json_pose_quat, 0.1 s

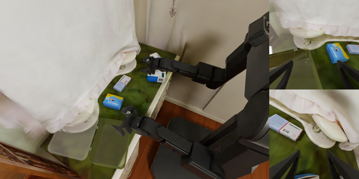R 510 -178 121, 87 0 -49, 25 -86 44, 59. L 445 226 147, 93 1 -36, 1 -100 2, 99. Camera 228 458 809, 28 -52 -81, -88 -47 0
{"right": {"position": [0.510, -0.178, 0.121], "rotation": [0.133, 0.832, 0.227, 0.488], "gripper": 0.059}, "left": {"position": [0.445, 0.226, 0.147], "rotation": [0.004, 0.825, 0.011, 0.565], "gripper": 0.099}}

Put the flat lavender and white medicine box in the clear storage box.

{"right": {"position": [0.542, -0.154, 0.102], "rotation": [0.178, 0.815, 0.336, 0.437], "gripper": 0.018}}
